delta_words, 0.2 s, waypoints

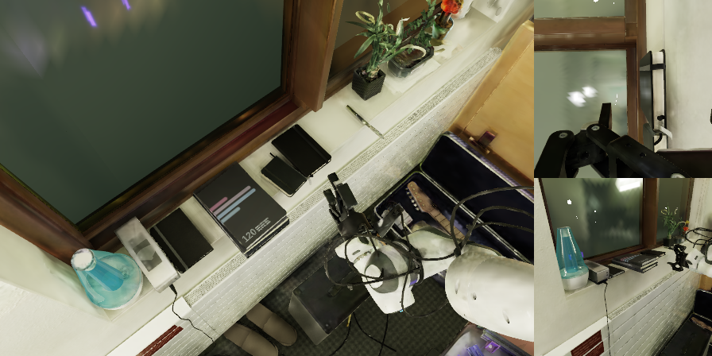R 156 927 462, -40 0 92, 0 100 0, 88. Camera 944, 0 89 46, 100 0 0

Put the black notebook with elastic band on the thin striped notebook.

R left 10 down 6 away 24 ccw 1 close 1
